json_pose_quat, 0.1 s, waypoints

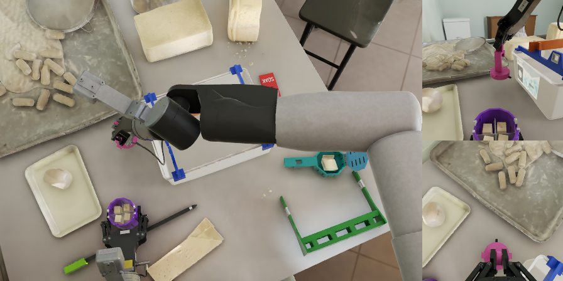R 557 88 133, 46 37 -80, 63 -78 1, 8. L 391 150 32, 92 -23 -31, -24 -97 0, 60. Camera 181 27 968, 30 -12 -94, -38 -93 0
{"right": {"position": [0.557, 0.088, 0.133], "rotation": [0.102, -0.895, -0.319, -0.296], "gripper": 0.008}, "left": {"position": [0.391, 0.150, 0.032], "rotation": [0.070, 0.803, -0.097, 0.584], "gripper": 0.060}}

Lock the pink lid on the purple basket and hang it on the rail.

{"right": {"position": [0.529, 0.099, 0.153], "rotation": [0.123, -0.872, -0.370, -0.295], "gripper": 0.000}, "left": {"position": [0.391, 0.149, 0.031], "rotation": [0.072, 0.805, -0.094, 0.582], "gripper": 0.054}}
